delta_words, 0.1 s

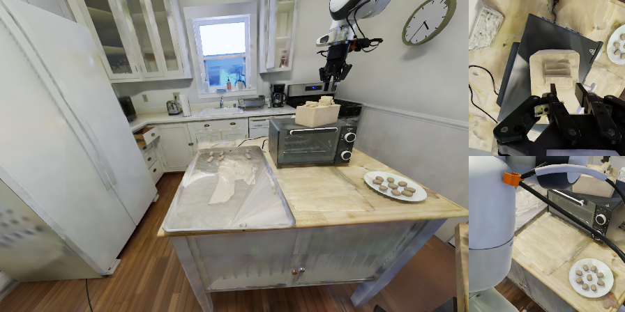R 441 66 740, 0 100 -2, 36 -1 -93, 35. Camera 428, -3 47 88, 100 7 0

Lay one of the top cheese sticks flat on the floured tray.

R down 19 away 4 tipaway 1 cw 1 open 32
